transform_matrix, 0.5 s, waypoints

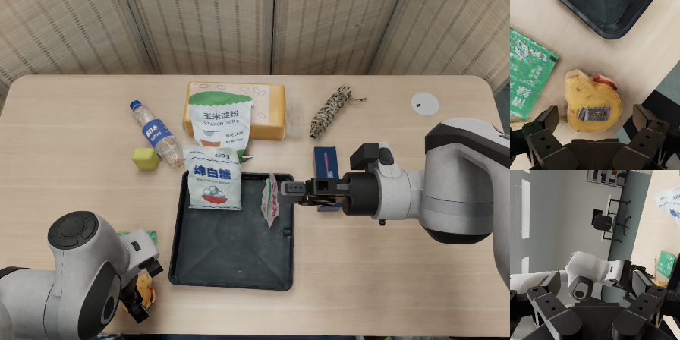R 430 -39 283, -6 100 1, 17 2 -98, 85. L 260 261 43, -21 0 -98, -75 -64 16, 85. Camera 216 -9 884, 39 3 -92, 7 -100 0
right matrix: 0.983 0.173 -0.060 0.430 0.058 0.017 0.998 -0.039 0.174 -0.985 0.006 0.283; gripper: 0.085
left matrix: 0.630 -0.749 -0.205 0.260 -0.766 -0.643 -0.005 0.261 -0.128 0.160 -0.979 0.043; gripper: 0.085

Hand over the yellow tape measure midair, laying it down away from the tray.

right matrix: 0.984 0.170 -0.058 0.429 0.057 0.011 0.998 -0.039 0.170 -0.985 0.001 0.283
left matrix: 0.639 -0.740 -0.209 0.258 -0.759 -0.651 -0.015 0.260 -0.125 0.168 -0.978 0.026
